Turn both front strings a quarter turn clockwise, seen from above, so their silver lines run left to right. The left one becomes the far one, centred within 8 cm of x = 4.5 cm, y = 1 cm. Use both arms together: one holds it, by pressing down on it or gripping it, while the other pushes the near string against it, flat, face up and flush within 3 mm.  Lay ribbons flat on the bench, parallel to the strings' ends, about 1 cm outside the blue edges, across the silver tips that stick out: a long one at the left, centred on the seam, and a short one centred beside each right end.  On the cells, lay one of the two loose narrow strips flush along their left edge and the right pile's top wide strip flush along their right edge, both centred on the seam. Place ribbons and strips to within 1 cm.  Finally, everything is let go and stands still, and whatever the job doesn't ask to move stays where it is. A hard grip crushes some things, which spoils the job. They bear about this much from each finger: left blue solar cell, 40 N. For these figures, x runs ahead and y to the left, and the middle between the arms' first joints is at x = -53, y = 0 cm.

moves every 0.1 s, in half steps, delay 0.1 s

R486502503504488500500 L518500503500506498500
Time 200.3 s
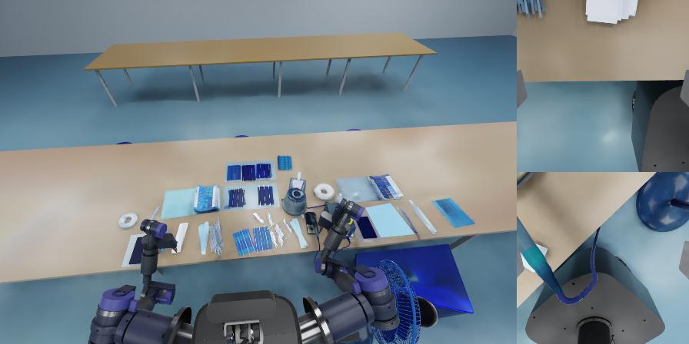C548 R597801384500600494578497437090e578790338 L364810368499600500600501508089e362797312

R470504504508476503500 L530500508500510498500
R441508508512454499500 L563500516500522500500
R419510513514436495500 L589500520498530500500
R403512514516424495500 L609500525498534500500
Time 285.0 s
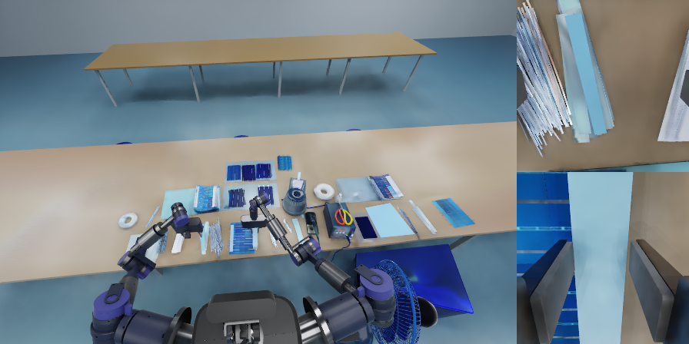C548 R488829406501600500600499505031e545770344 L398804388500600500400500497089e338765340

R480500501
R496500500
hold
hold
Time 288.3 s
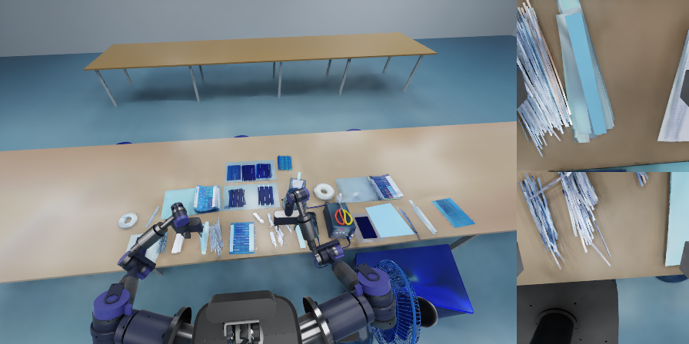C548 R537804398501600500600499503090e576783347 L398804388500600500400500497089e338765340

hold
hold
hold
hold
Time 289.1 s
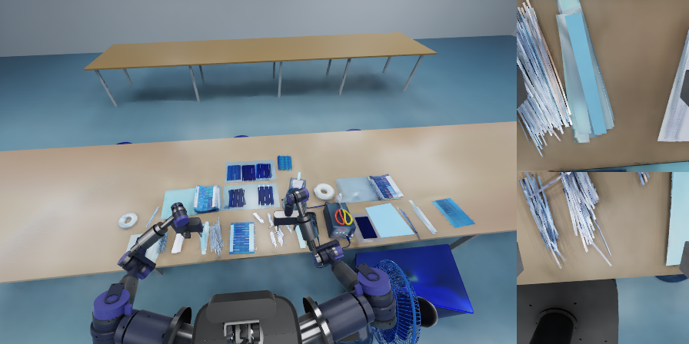C548 R537804398501600500600499503090e575783347 L398804388500600500400500497089e338765340

hold
hold
hold
hold
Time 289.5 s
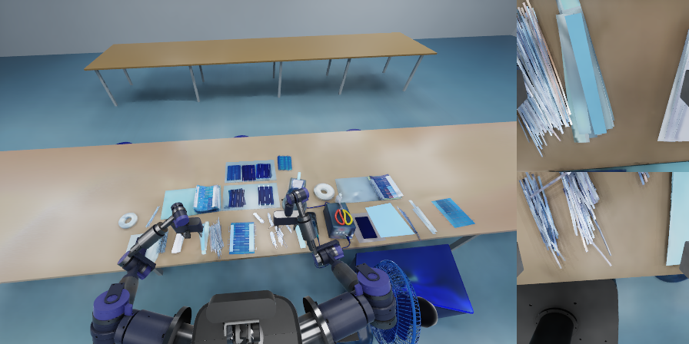C548 R537804398501600500600499503090e575783347 L398804388500600500400500497089e338765340

done
